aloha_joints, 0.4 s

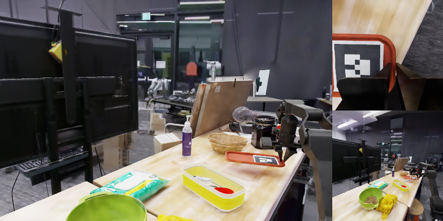R joints -76 125 124 -74 1 3, 113 -463 64, 5 -24 -97, -98 -20 0, 8. Camera 156 565 432, 44 -88 -18, -90 -44 1
[-1.328, 2.190, 2.156, -1.296, 0.012, 0.045, 0.09]

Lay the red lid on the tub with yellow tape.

[-1.187, 1.937, 1.902, -1.321, 0.092, 0.417, 0.00]
